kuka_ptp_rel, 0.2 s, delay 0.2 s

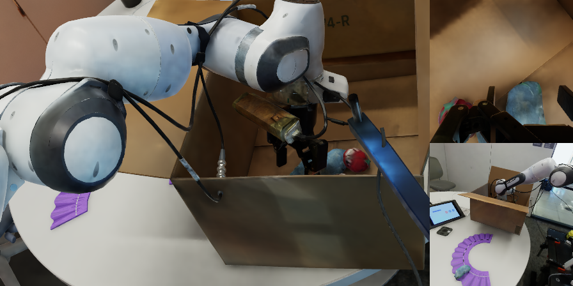R joints -14 60 -5 -71 11 109 9, 617 -176 41, -32 20 -93, 54 84 0, 74. Camera -4 -561 871, 56 48 -67, 31 -88 -36

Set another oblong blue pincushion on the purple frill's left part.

PTP_REL {A1 -0.06, A2 0.74, A3 0.01, A4 0.83, A5 0.05, A6 -0.20, A7 -0.03}
GRIP(73.6)
